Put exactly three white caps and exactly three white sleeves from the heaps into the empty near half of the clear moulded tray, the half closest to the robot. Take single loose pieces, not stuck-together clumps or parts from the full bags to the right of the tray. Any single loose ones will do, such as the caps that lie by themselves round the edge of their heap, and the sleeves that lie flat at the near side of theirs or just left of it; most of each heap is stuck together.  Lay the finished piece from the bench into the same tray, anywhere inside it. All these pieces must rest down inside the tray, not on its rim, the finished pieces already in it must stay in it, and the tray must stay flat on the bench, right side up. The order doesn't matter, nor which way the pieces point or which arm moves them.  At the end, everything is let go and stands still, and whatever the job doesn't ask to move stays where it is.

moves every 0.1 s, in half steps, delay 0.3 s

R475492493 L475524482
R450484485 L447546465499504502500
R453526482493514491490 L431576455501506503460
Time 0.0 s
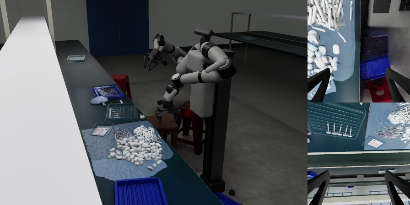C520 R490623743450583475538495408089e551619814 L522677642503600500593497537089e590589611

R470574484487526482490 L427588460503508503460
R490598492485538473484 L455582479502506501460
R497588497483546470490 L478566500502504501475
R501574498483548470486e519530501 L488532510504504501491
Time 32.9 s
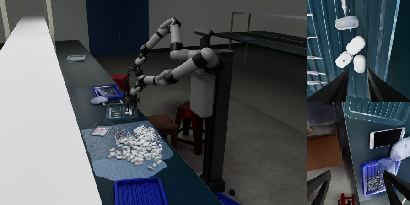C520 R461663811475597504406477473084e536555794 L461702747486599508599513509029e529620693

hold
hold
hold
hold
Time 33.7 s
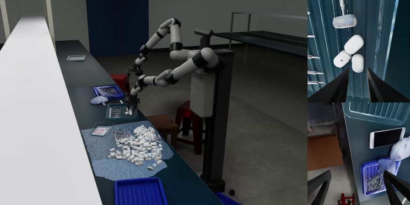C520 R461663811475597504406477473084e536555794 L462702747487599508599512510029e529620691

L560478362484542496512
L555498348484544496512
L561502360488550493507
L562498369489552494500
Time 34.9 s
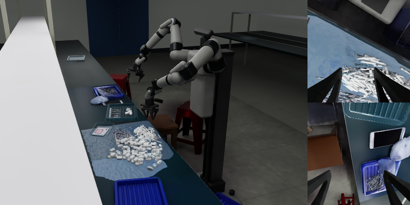C520 R461663811475597504406477473084e536555794 L497692690502600499575498434050e547597631

L500500506
L498498506
L498498506
L498498506e501508496
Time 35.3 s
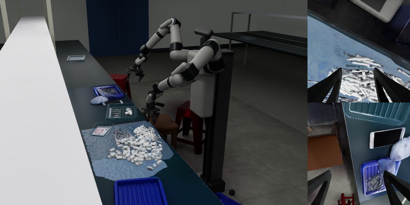C520 R461663811475597504406477473084e536555794 L498696687502600499575498434050e548598629

L499498504e503508497
hold
hold
hold
L501514496
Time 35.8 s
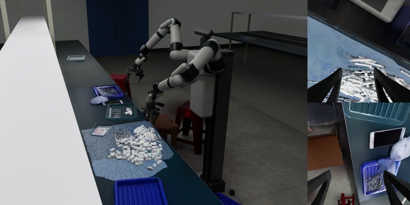C520 R461663811475597504406477473084e536555794 L498696688501600500574499433050e548599629

L501530496500498500500
L501538496
L502536501
L500526504
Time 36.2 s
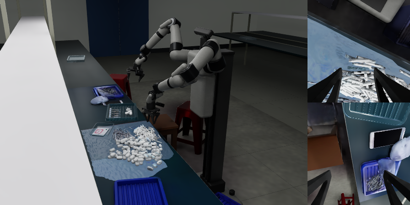C520 R461663811475597504406477473084e536555794 L498697688501600500574499433050e548600629

L499520504
L497514501
L499512502
L499508502
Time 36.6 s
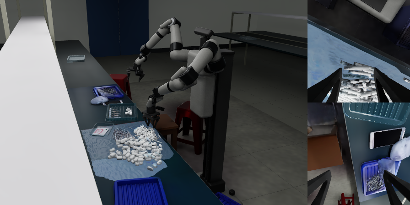C520 R461663811475597504406477473084e536555794 L498703687502600500575498434050e548603630

L499504502
L499502502499498502484
L499502502499498502484
L499502502500500500492
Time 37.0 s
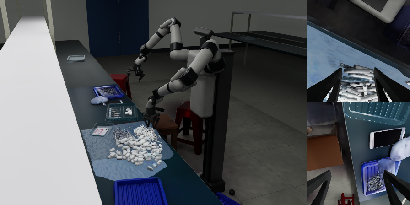C520 R461663811475597504406477473084e536555794 L498705687502600500575498434050e547604630

hold
hold
hold
L500500500500500500506
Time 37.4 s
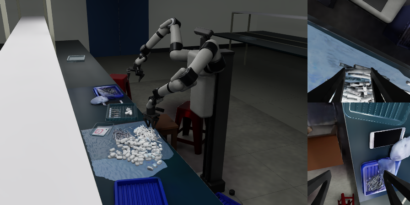C520 R461663811475597504406477473084e536555794 L498705687501600499575499434040e547604630

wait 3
L500494500
L500488500
L499464497
L499442497
L468426522499484504500
L445426550499470504500
L430446589502462505500
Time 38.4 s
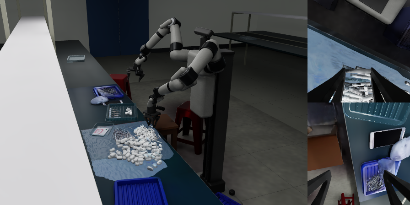C520 R461663811475597504406477473084e536555794 L499702689502600501574499433040e547603631

L426468611504458506500
L427492614506452502500
L431500615506450500500
L430504619506452502500
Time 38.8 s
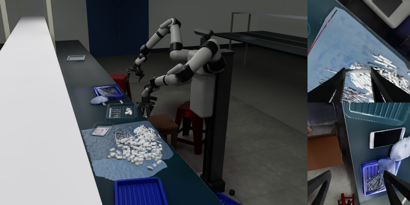C520 R461663811475597504406477473084e536555794 L486689700497600500588503452040e541602637

L430504623507454503500
L434522618507458503500
L434538612507462503500
L462554578506476500500
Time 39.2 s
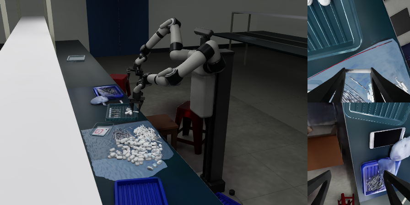C520 R461663811475597504406477473084e536555794 L470690721494600501599506487040e530612660

L486556555506490500500
L498544529
L504534508
L501516503e504514506
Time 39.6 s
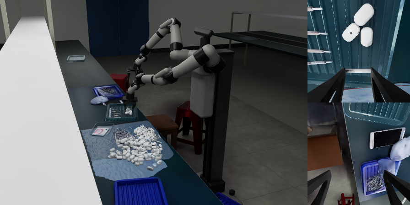C520 R461663811475597504406477473084e536555794 L458698738491600503599509509040e528618687

L499502504e503512499
L501500503501500498514
L503502497499500497511
L503500497499500497506
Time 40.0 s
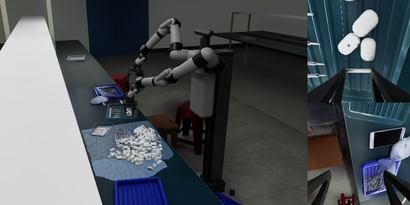C520 R461663811475597504406477473084e536555794 L458704740490599504599509510040e529619693

hold
hold
hold
hold
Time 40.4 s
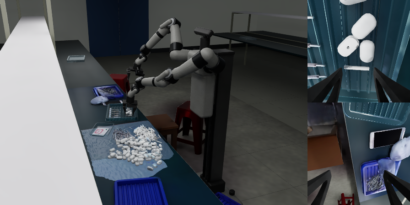C520 R461663811475597504406477473084e536555794 L458704740491600504599508510050e529620693

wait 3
L500466494
L502432488
L513422443497500501493
L527434399496500499493
L538472354493498495488
L537494339491496495492
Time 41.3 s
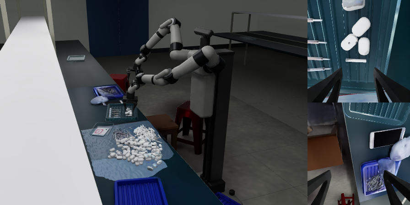C520 R461663811475597504406477473084e536555794 L460695741492600506599507509049e528618686

L546504349494496493487
L548506356494498493491
L546506359496498494500
L546506359496500494500
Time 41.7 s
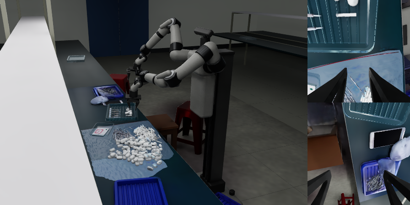C520 R461663811475597504406477473084e536555794 L468688717495600504600505508033e530615659

L546504359496498494487
L548502362495498496487
L547506370497498497494
L544508378
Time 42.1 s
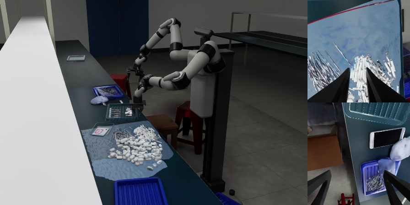C520 R461663811475597504406477473084e536555794 L477688690499600502600501508023e540611638

L526520418
L514530456
L504522495
L502512501
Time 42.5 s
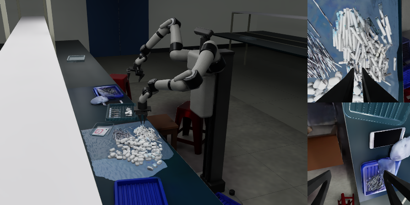C520 R461663811475597504406477473084e536555794 L486689666501600500600499509012e553606624

L497504501
hold
hold
hold
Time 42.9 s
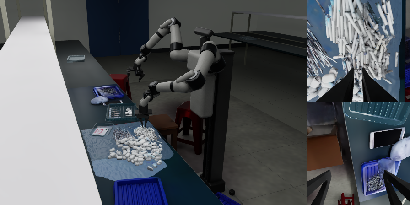C520 R461663811475597504406477473084e536555794 L487692663502600500600498509012e556606622

hold
hold
hold
hold
L501514503
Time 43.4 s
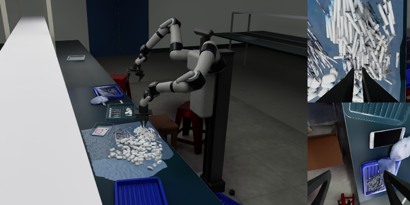C520 R461663811475597504406477473084e536555794 L487692663501600500600499509012e556607622

L500528504500496500500
L502536505
L502536507501496498500
L501526503
L501520503
L499512502
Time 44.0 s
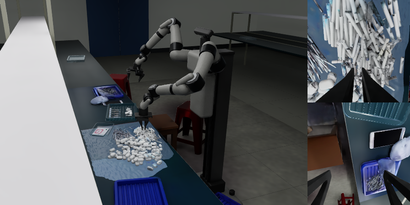C520 R461663811475597504406477473084e536555794 L487697663501600500599499511012e555610623

L501508503
L500504504
hold
L501500503500500500493
